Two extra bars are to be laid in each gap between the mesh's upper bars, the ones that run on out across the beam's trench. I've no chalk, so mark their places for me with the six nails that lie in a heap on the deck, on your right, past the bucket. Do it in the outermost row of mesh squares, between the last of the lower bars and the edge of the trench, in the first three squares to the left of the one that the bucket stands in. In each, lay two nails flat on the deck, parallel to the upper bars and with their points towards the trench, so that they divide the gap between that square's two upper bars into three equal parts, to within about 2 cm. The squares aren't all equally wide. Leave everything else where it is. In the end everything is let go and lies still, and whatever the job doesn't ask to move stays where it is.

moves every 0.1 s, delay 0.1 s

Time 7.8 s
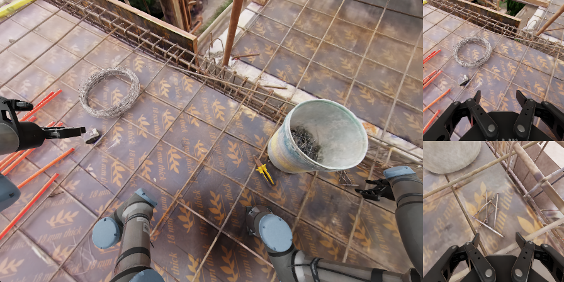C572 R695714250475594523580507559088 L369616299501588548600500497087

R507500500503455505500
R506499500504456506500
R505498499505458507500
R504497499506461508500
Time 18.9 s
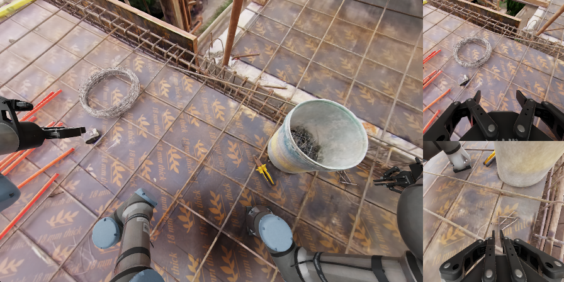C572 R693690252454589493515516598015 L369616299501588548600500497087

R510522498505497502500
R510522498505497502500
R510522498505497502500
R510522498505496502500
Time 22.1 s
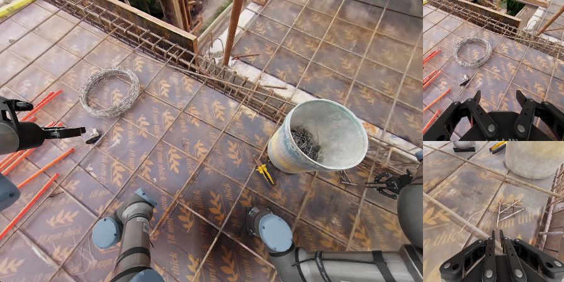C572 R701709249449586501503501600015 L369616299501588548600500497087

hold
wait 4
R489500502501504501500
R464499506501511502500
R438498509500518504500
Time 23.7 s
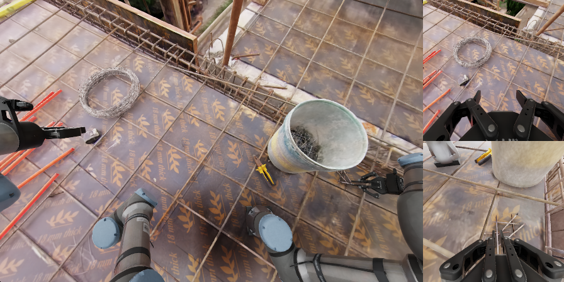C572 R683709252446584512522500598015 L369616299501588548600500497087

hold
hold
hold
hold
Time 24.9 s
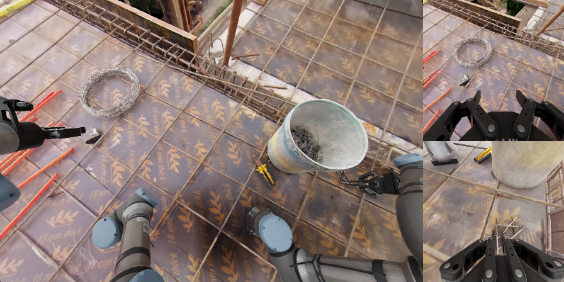C572 R681710253450585512521499598015 L369616299501588548600500497087

R490505502501499495500
R492506502501500496500
R493507502501500496500
R495507501501500496500
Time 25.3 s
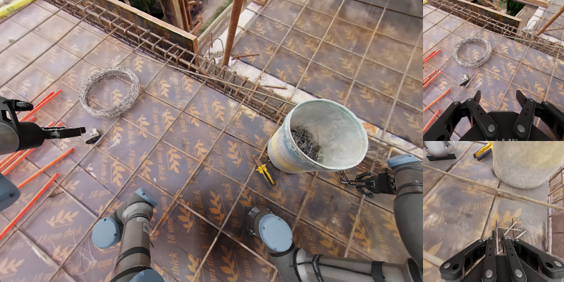C572 R678711253453587513520497598015 L369616299501588548600500497087

R495507501501500496500
R496507501501500496500
R497507501
R498507501
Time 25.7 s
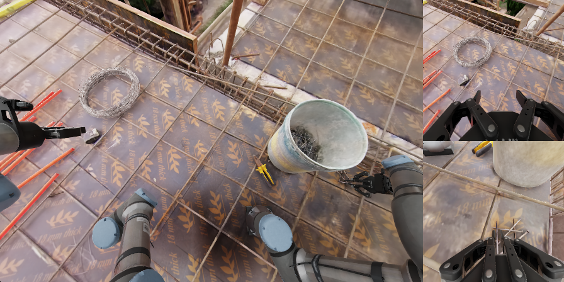C572 R677713254456589513520495598015 L369616299501588548600500497087

R499506501
R499505500
R499505500
R499505500
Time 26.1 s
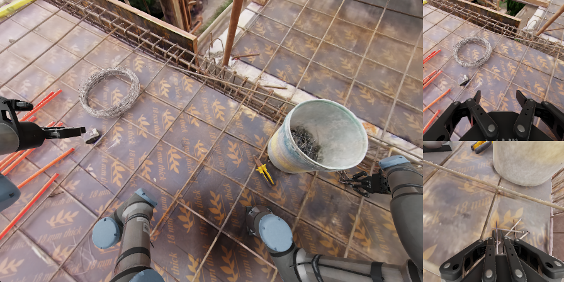C572 R677714254457589514520495598015 L369616299501588548600500497087

R499506500
R499506500
R499507500
R499507500
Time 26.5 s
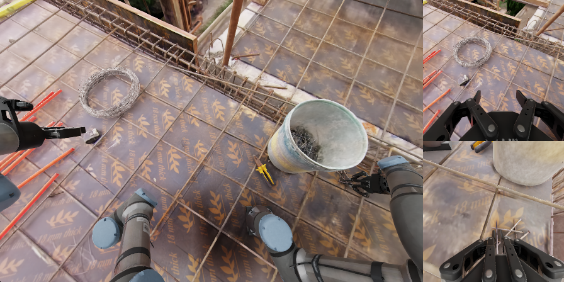C572 R677715254457589514520495598015 L369616299501588548600500497087

R499506500
R499506500
R499505500
R499505500
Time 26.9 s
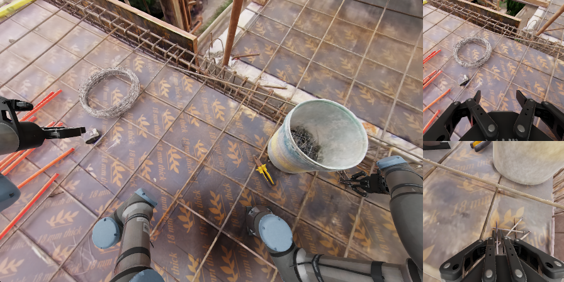C572 R677716254457589514520495598015 L369616299501588548600500497087

R499504500
R499504500
R499503500500500501485
R499503500500500501485
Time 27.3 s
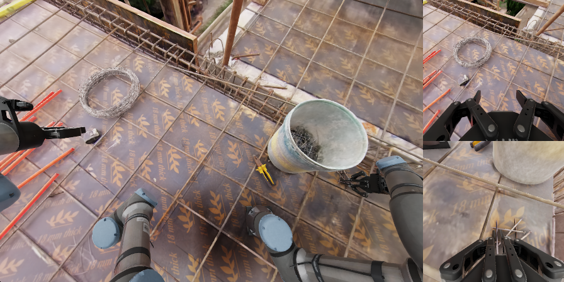C572 R677716254457589514520495598015 L369616299501588548600500497087

R499503500500500501485
hold
R500501500500500500495
hold
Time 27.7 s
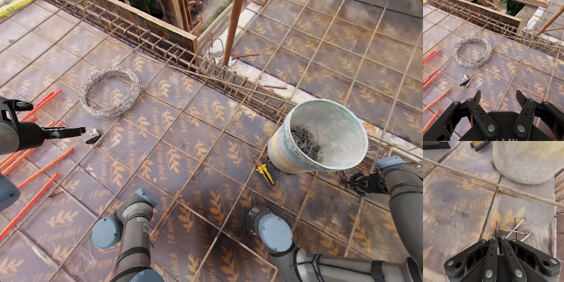C572 R677717254456589514520495598003 L369616299501588548600500497087

hold
hold
hold
hold
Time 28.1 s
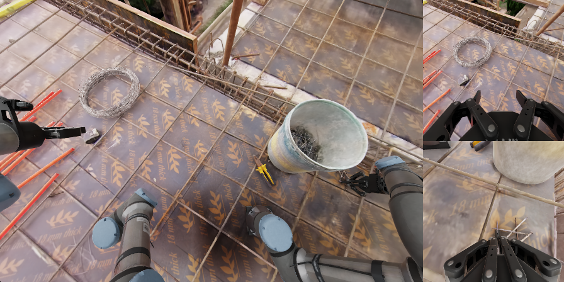C572 R677717254456589514520495598003 L369616299501588548600500497087

hold
hold
hold
hold
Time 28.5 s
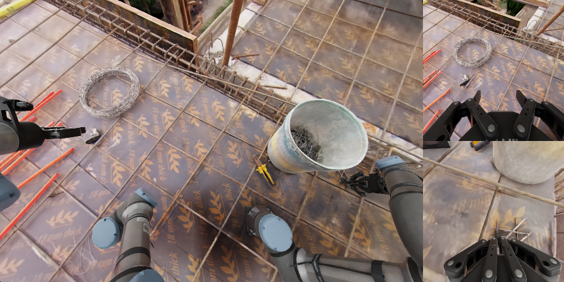C572 R677717254456589514520495598003 L369616299501588548600500497087

hold
hold
hold
hold
hold
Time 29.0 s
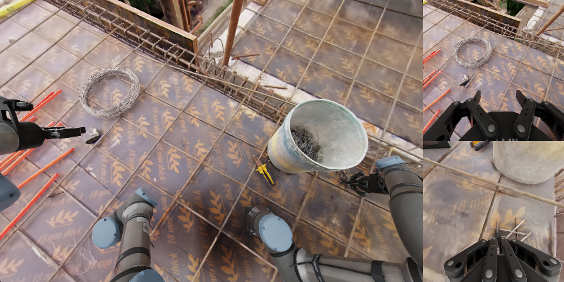C572 R677717254457589514520495598003 L369616299501588548600500497087

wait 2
R500494500
R499489500
R498475500
R498463500
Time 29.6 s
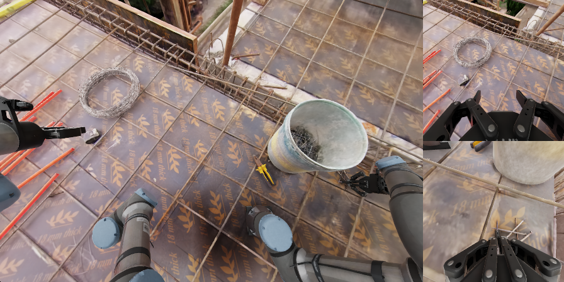C572 R677715254456589514520495598003 L369616299501588548600500497087

R493446497494505499497
R489432495488509498497
R484422492483514496497
R480416491480516494497
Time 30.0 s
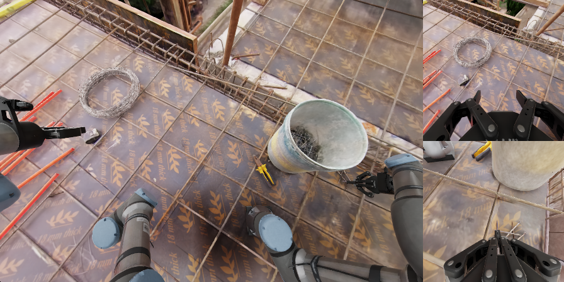C572 R675702253457590510525501597003 L369616299501588548600500497087

R477414490479518491497
R476413489479520490497
R474413489480521488497
R473413489481521487497
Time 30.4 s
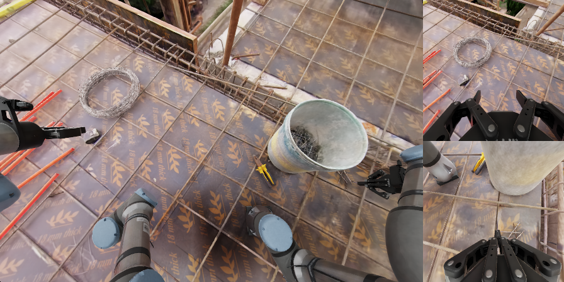C572 R669682251464593500540515591003 L369616299501588548600500497087

R470414491483522486497
R468415493485522485497
R464417498487523484497
R461418502489523484497
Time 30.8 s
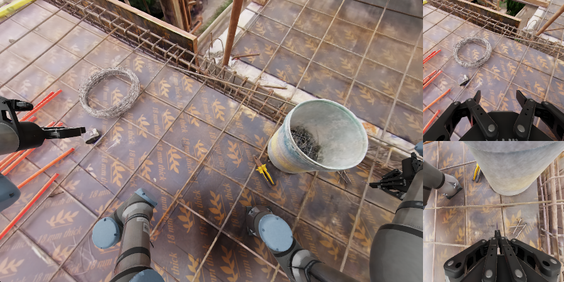C572 R662661249474596492557522579003 L369616299501588548600500497087

R457421508491524483497
R454423512493524483497
R450427518496524483497
R447430522497525482497
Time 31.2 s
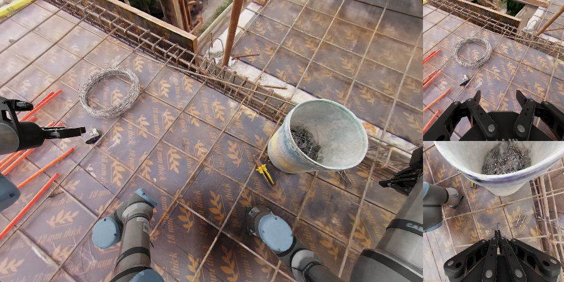C572 R652642251486598488575519564003 L369616299501588548600500497087

R444434527500525483497
R442438531501526483497
R440441534504526484497
R439444536505526484497
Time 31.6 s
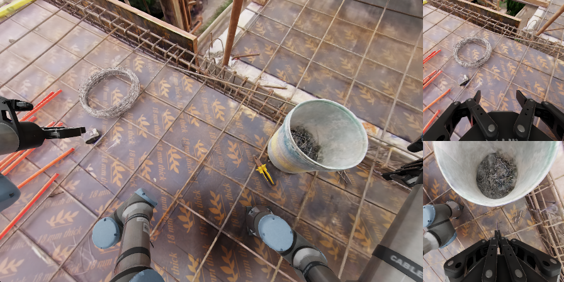C572 R638626258498599489588507546003 L369616299501588548600500497087

R438446538507526485497
R437447539509526486497
R437448541511526487497
R437448541512525488497
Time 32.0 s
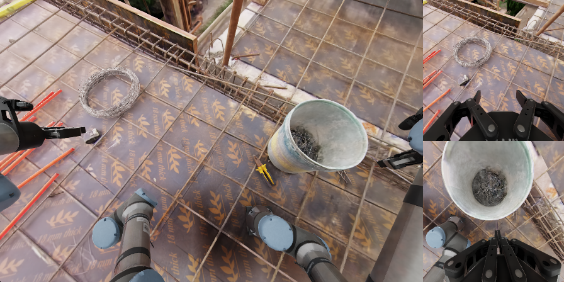C572 R623613268509599493596493526003 L369616299501588548600500497087

R436449542514526490497
R436449542515526491497
R451461532512520494497
R467473522509513496497
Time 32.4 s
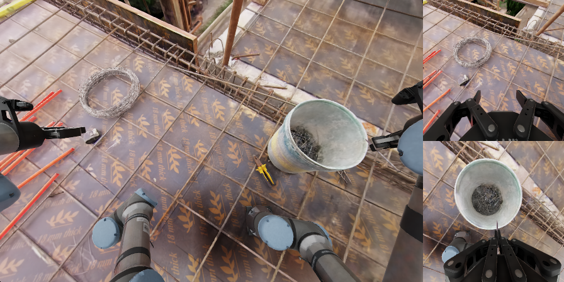C572 R609601278517599502598483504003 L369616299501588548600500497087

R481485512505507498497
R491492506503504499497
R496496503
R498498502
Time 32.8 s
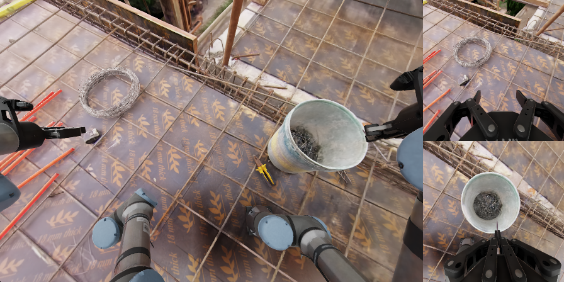C572 R604598281519598505598481497003 L369616299501588548600500497087

hold
hold
hold
hold
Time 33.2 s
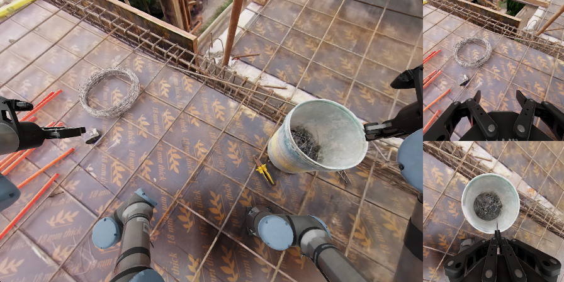C572 R604597282519598505598481496003 L369616299501588548600500497087

hold
R500502504
R497507518500501500497
R491515540502503499497
R483526567503505499497
R473540593505508498497
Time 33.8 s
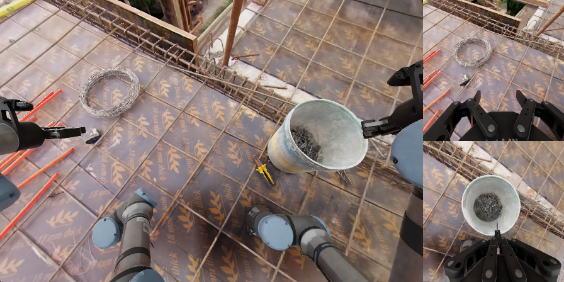C572 R603599287520598506598481495003 L369616299501588548600500497087

R460554616506510498497
R465546595505508499497
R453558606507509499497
R439572615508511499497
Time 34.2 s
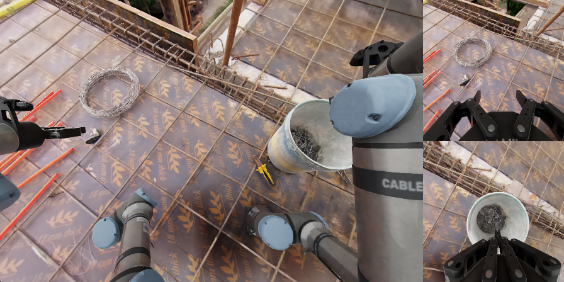C572 R595610312521597509597480487003 L369616299501588548600500497087

R448561592507509499497
R432577602508511499497
R448559573506508500497
R430577584508510500497
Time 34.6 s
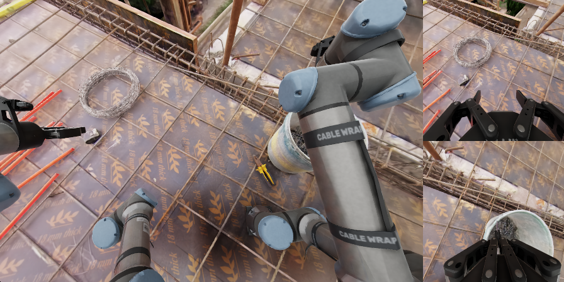C572 R582626337523596513595480477003 L369616299501588548600500497087

R445560562506507500497
R425580572508509501497
R441563553506507501497
R422584561508510501497
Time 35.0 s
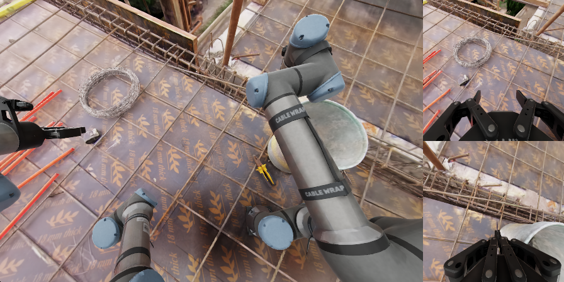C572 R567643354524596517594482470003 L369616299501588548600500497087

R439566545506508501497
R420586549508510502497
R405603548510511503497
R421586537508509503497
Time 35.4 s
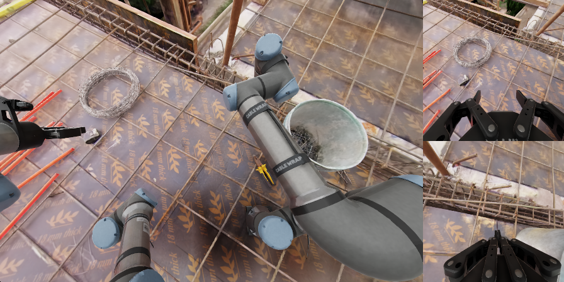C572 R552658365524595521591485463003 L369616299501588548600500497087

R411598533509510503497
R408603525510510504497
R427582517508508503497
R425586511508508504497
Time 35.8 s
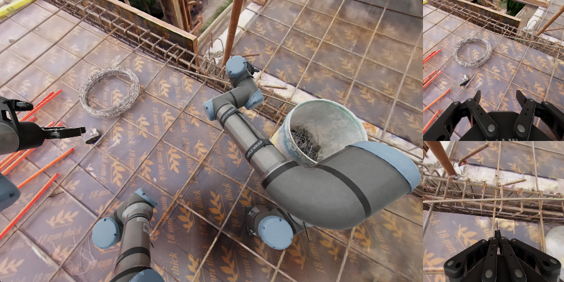C572 R529684375524593527588491453003 L369616299501588548600500497087

R429584505508508504497
R432582500507508504497
R440574497506507504497
R455557496505505503497
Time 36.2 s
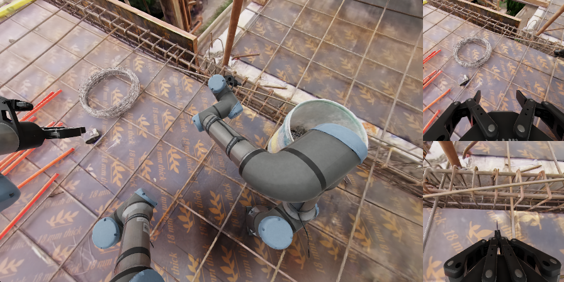C572 R512703377523592532585497447003 L369616299501588548600500497087

R471539496503503502497
R483523497
R491513498
R496507498
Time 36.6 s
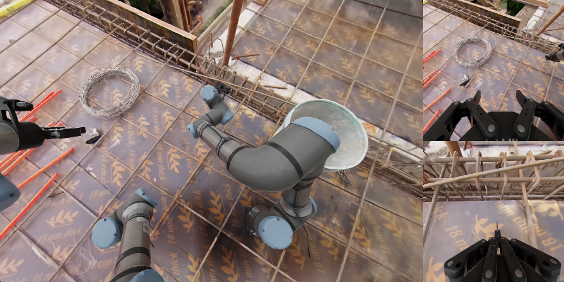C572 R505712377522592533584500445003 L369616299501588548600500497087

R498504499
R499503499
R500502499
hold
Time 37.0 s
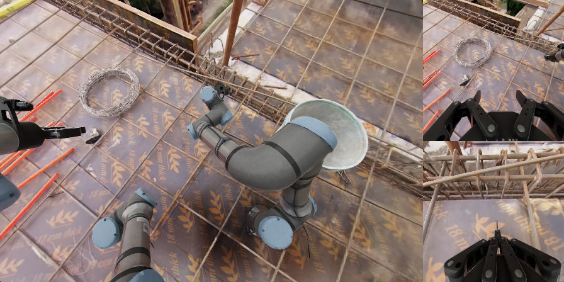C572 R505712377522592533584500445003 L369616299501588548600500497087

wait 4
R500505500
R501511499
R501516499
R501519499
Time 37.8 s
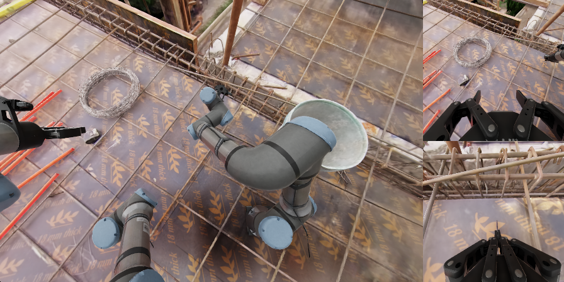C572 R505714376522592533583500445003 L369616299501588548600500497087

R501517500
R500515500
R500510500500500500514
R500506500500500500512
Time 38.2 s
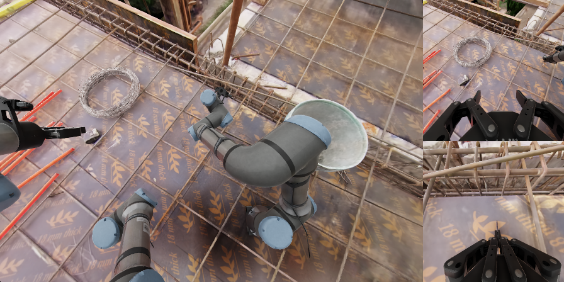C572 R505718376522592533583500445003 L369616299501588548600500497087

R500503500500500500512
R500501500500500500512
R500495500
R500489500
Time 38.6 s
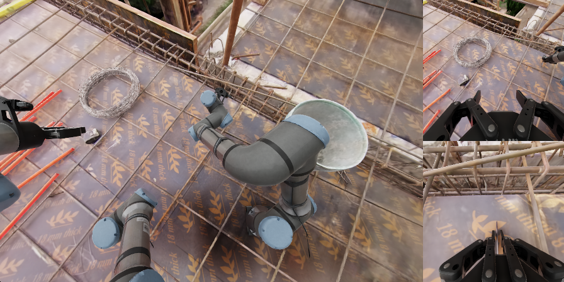C572 R505719376522592533583500445015 L369616299501588548600500497087

R502475497
R503462494
R508448480499500501500
R514438466498500502500
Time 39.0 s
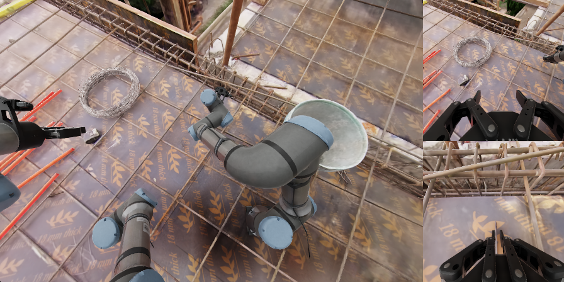C572 R505713375522592533583500445015 L369616299501588548600500497087

R519435451496500502500
R523434441495500503500
R519449452496500502500
R521451448497500503500
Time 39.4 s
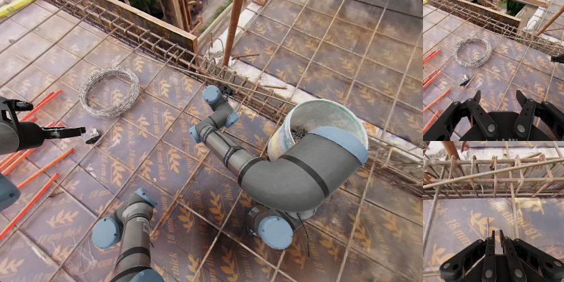C572 R510698364521593530583499445015 L369616299501588548600500497087

R522451445497499503500
R525447439497499503500
R528444433497499503500
R522456447498499503500
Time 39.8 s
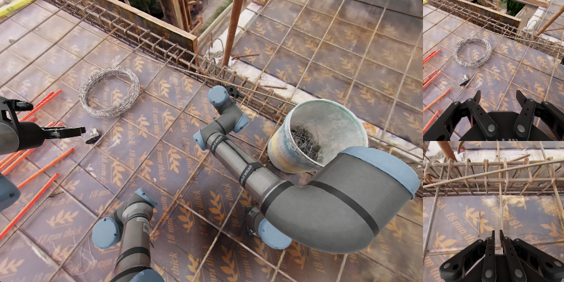C572 R515687350518594528584500445015 L369616299501588548600500497087

R525456447498499503500
R528455446498499503500
R534450442498499503500
R540446438499499504500
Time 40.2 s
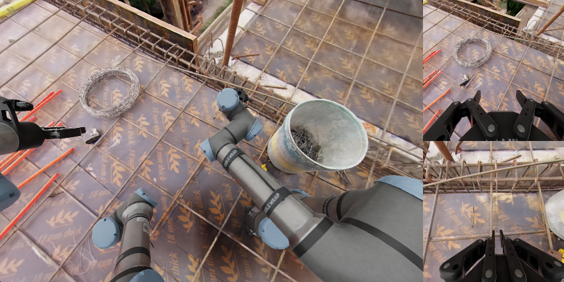C572 R521676337516595527584501446015 L369616299501588548600500497087

R532458452499499503500
R535457452500498503500
R539456451500498503500
R545451448500498503500
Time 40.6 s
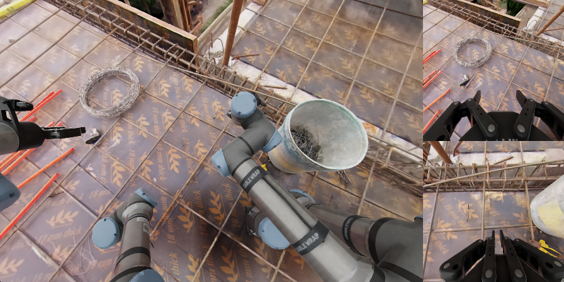C572 R529665325513596526585503447015 L369616299501588548600500497087

R550447445501498503500
R540459457
R543458457
R545458456501499503500
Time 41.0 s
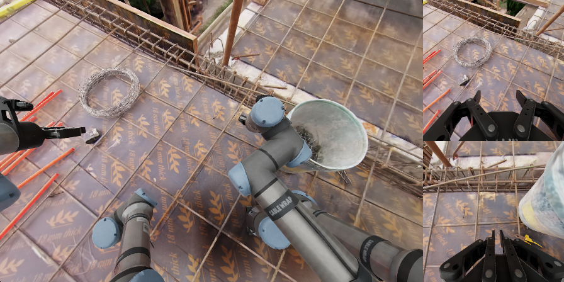C572 R540654313511596527586505448015 L369616299501588548600500497087

R552453453502498503500
R557449450502498503500
R545460460502498502500
R547458460503498502500
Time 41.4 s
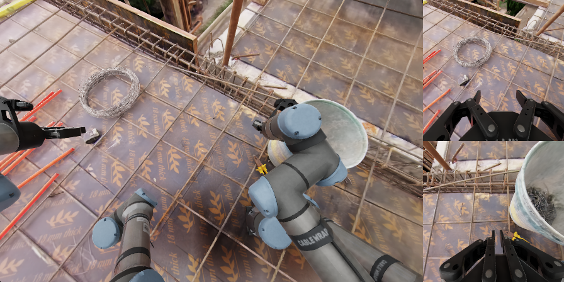C572 R552643302508596528586507450015 L369616299501588548600500497087

R549457460503498501500
R555452457504498501500
R560449454504498501500
R547460463503499501500
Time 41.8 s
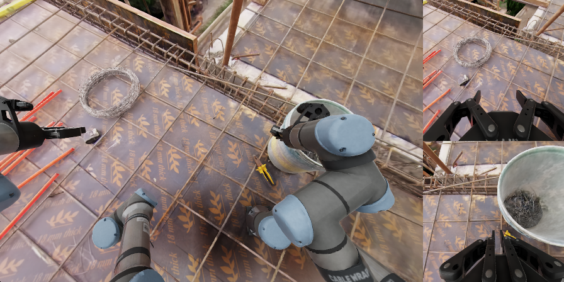C572 R563633293507595531587509451015 L369616299501588548600500497087

R548459462504499500500
R550457461504498500500
R556453458505498500500
R562449455505498499500
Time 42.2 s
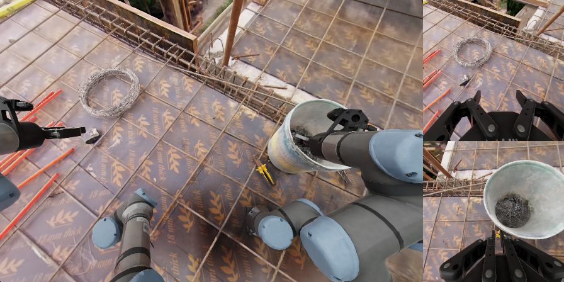C572 R575623284507594534588511453015 L369616299501588548600500497087

R548460464504498499500
R550459463504498499500
R551457462505498499500
R557453458506498498500
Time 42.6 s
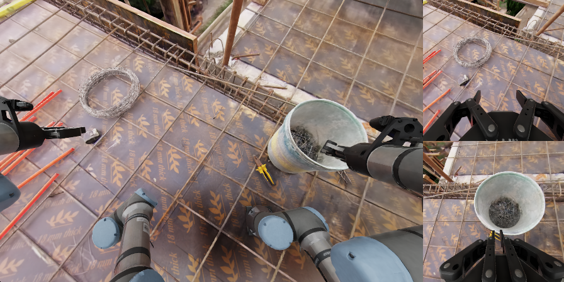C572 R588613275507593537588512455015 L369616299501588548600500497087

R562449455506498497500
R548460465505499497500
R550459464505499497500
R552458463505499496500
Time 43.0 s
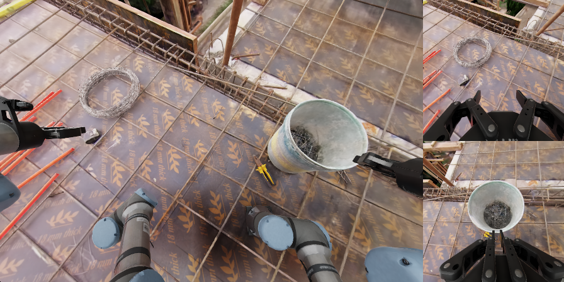C572 R601602265508591541589512456015 L369616299501588548600500497087

R557453460505498496500
R562450456506498495500
R549460465505498496500
R550459464505499495500
